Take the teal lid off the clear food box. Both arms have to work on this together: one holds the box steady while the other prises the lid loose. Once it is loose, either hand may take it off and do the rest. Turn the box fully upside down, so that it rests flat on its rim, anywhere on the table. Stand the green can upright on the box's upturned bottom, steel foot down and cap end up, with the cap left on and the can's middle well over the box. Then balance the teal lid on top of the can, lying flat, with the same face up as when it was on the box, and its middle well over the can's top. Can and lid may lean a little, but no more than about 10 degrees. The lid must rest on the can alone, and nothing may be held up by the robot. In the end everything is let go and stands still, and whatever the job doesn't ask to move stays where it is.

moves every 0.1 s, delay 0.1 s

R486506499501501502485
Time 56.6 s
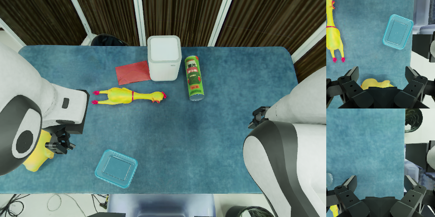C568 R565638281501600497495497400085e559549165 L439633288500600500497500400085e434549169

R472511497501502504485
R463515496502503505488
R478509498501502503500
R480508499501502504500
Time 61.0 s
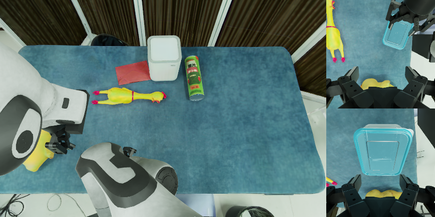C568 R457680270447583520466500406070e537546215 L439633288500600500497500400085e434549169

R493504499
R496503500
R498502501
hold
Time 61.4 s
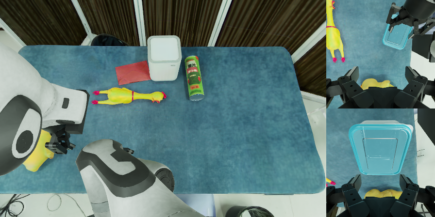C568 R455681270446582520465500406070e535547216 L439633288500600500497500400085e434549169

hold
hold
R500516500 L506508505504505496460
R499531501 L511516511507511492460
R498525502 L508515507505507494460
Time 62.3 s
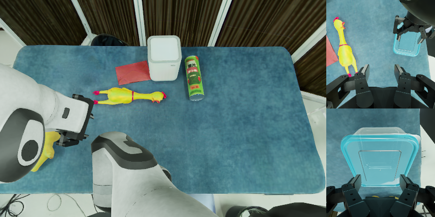C568 R455691270447582520464500407070e529551221 L445641293515598512478516404043e428549170

R508505508501498500500 L514519513509512491500
R517505513500496500500 L514518513509512490500
R529505520499495500500 L512518511507511491500
R536505521499494499500 L510516510506509492500
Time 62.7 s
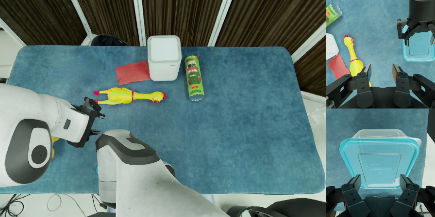C568 R456692272445581520467500406070e529551222 L450648298529594520465530411040e422548175

R534505518499494499500 L509512509506508494500
R531505516499494499500 L509513508506508494500
R533505517500494499500 L509515507506508493500
R534505518500494498500 L509514507506508493500
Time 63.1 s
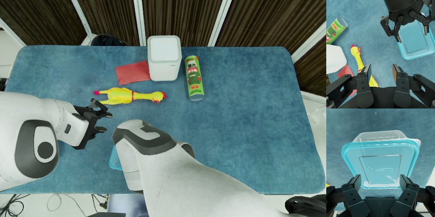C568 R468692281443581515475500403070e535549224 L454654301540588523457541420040e416547183

R533505518499494498500 L509513507506508493500
R533505518499494498500 L509513506506508493500
R532504517499494499500 L508513506506508494500
R534504517499494499500 L508513506506508494500
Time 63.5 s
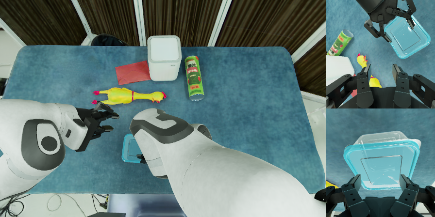C568 R481692291443581510484501401070e540549227 L459660303553581525451553431040e407547193

R533505518499494499500 L509513506506508493500
R531504518499494499500 L508513506506508493500e489503526
R530505518499494499500 L508514504506508494500e491504526
R530504519500493499500 L508513504506508494500
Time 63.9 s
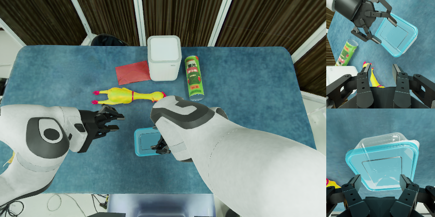C568 R493692299442581505493500400070e544549230 L463665305564573525449564443040e400549203

R530504518500494499500 L508513504505508494500
R528505516499495499500 L509515504507509492500
R523505513499495499500 L512517503508511491500
R516494506500497500500 L513520502508512490500e451540530
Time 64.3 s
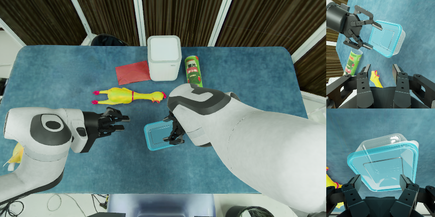C568 R503692306442581500500500400070e547550234 L467671306573564521448574457040e393554213

R513484500500499501500 L512520502509512490500e449547527
R516481492499499505490 L510520503509512490500
R523483489499499509490 L510521501508512491500
R533495488499498511493 L511517502507512492500e466553515
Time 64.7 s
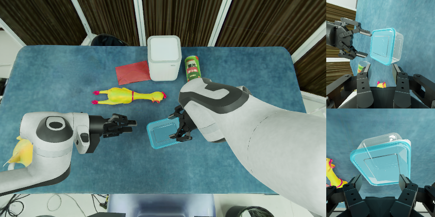C568 R508687307440580499502501400068e550548231 L472678305584551516453585474040e376570223

R531499489499498511500 L509515503507509492500e469553510
R523499492500499509500 L504514500505507494500
R511500496500499504500 L501507500503504498500
R508500495500499504500 L503505502502504499500e493517503
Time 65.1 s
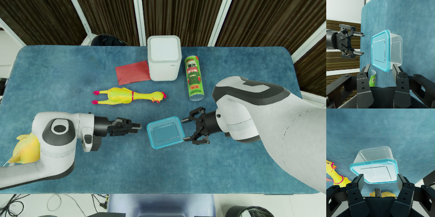C568 R522685303429570498504500400060e556548232 L476685306591540507460591490040e364591227

R509500494499499505500 L505506501502504498500e490525501
R514500495499499505500 L503508501502503496500
R513500496500499504500 L501507501502502497500
R506499497 L501503501502503499500
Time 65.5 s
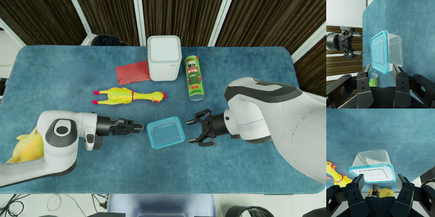C568 R526685302425566497505500400060e558549234 L478687306593537504463593495040e361599228

R505500496499499503500 L502503501501503499500e494518498
R507500496499499503500 L501504501501502499500e492525496
R508500497500500503500 L501505500501501498500
R507500498500500502500 L500504499501502498500
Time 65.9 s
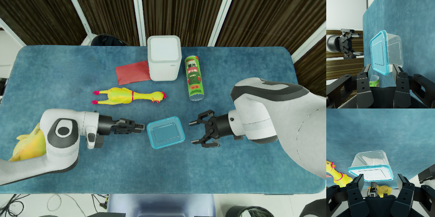C568 R528685301423563496505500400060e559549235 L479688306593536501464593498040e359604228

R502499497
R501500498 L500501502e497512497
Le496512494
hold
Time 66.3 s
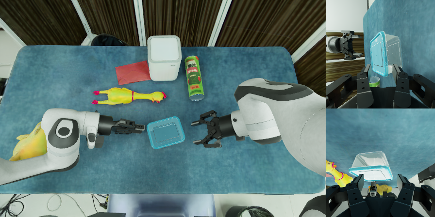C568 R530685301422562496505500400060e560550235 L479689306594535499465594500040e359607228

L498501500
hold
hold
hold
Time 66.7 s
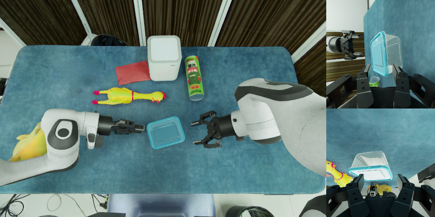C568 R530685300422562496505500400060e560550235 L479689306594534500466594500040e358609227

hold
hold
hold
hold
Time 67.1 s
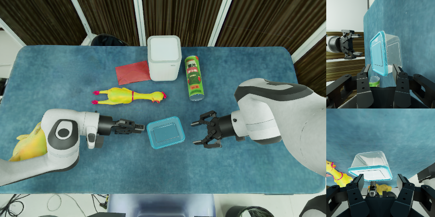C568 R530685300422562496505500400060e560550236 L479689306594534500466594500040e358610226

hold
R499500506500492500500 L504504493500492500490
R498500511500485500500 L507508487500485500490
R499501512499489500500 L508506485501488500493
R500501509499491500500 L506504488501491500500e494521484
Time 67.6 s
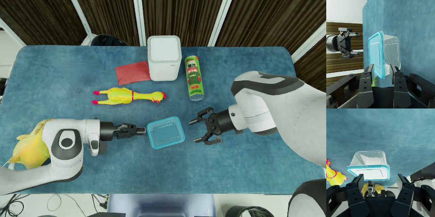C568 R529685303423562486518500402060e559552240 L481691303593534511466594495030e357613223

R500499504500490501500 L502506497500492501500e496520490
R499498509500490500500 L507505493501491500500
R499501508500493500500 L506504491501493499500
L503503498500496501500
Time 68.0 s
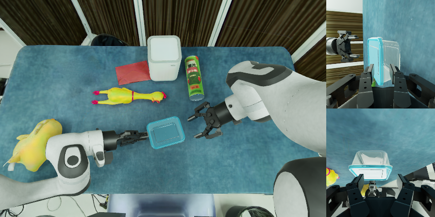C568 R529685306425562475531500405060e559555245 L483693299591534523467594492030e355620219

L505502502
L507503502500499501500e501509508
L509504501e502511508
L505503501
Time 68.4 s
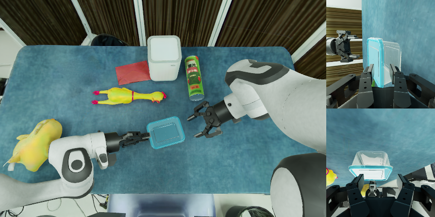C568 R529686306425561474533500406060e559556246 L485693299591534525467594491030e355622220

L501503501500499500470
L500501501500499500470
L501501500500500500473
L501501500500500500482
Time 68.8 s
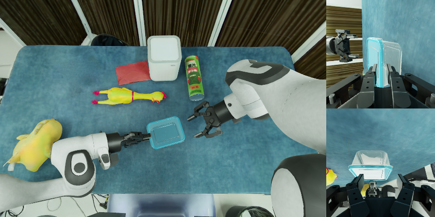C568 R529685306425561474533500406060e559556246 L486694300590534526467594491016e355624221

L500502500500500501487
L500502500500500501487
R497514499495501503500 L500501500500500501487
R495526498492501505500
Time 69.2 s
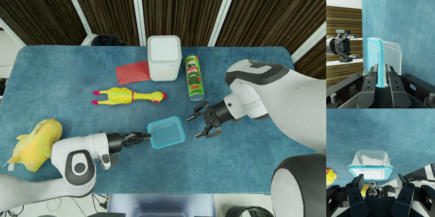C568 R529686306425561474533499405060e558557247 L487693300590534526467594491013e355624221

R496525500493500505500
R497518503495500504500
R496508502496500504500
R496514500495501503500
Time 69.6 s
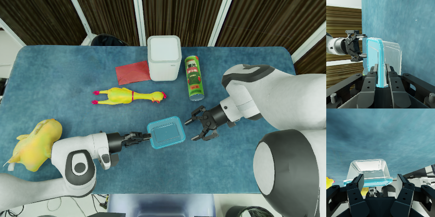C568 R527694305422554468533492406060e558564256 L487694300590534526467594491013e355624222

R497516500496501503500
R494508501498500502500
R493502502499500502500
R493502500
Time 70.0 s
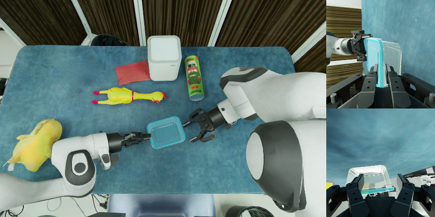C568 R526699304420550466533489406060e558568260 L487694300590534526467594491013e355624222

R496503500
R496502500
R494501500
R492502499
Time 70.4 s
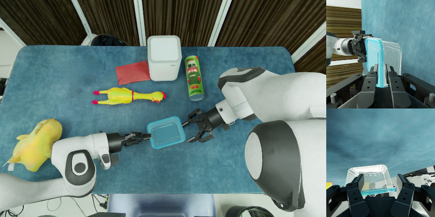C568 R524700304420549466533488406060e558569261 L486694300590535526467594491013e356624222

R494501499
R495501498
R496500498
R496500498
